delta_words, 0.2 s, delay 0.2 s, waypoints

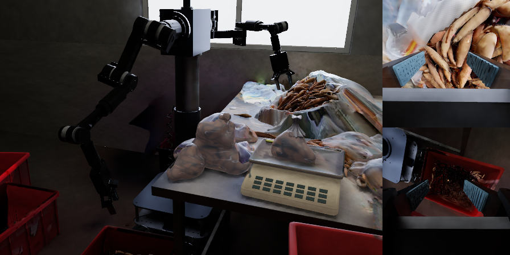R -313 769 1180, 21 96 19, 4 19 -98, 68. L 561 464 1974, 27 96 -13, 90 -20 38, 79. Base. Camera 641, 0 34 94, 100 0 0

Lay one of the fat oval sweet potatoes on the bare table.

R right 0 tipaway 0 open 2 L right 72 up 43 away 42 tipnear 1 cw 1 tipright 7 open 1 B500500500
